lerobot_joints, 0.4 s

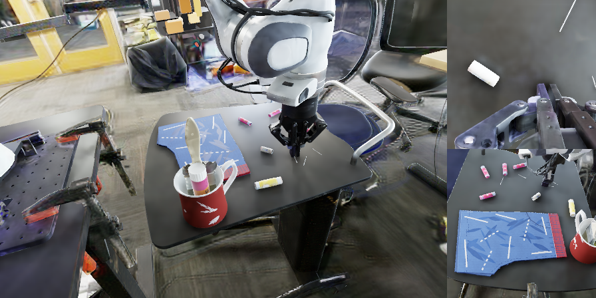R joints -7 55 5 -99 -11 155 108, 637 -20 13, 0 0 -100, 97 -23 0, 7. Camera 355 -441 414, 18 77 -61, 95 -30 -9
{"j1.pos": -7.5, "j2.pos": 55.3, "j3.pos": 5.2, "j4.pos": -98.8, "j5.pos": -10.5, "j6.pos": 155.3, "j7.pos": 107.8, "grip.pos": 8}

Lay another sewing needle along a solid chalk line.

{"j1.pos": -7.2, "j2.pos": 51.7, "j3.pos": 5.4, "j4.pos": -102.1, "j5.pos": -10.4, "j6.pos": 154.4, "j7.pos": 108.4, "grip.pos": 0}
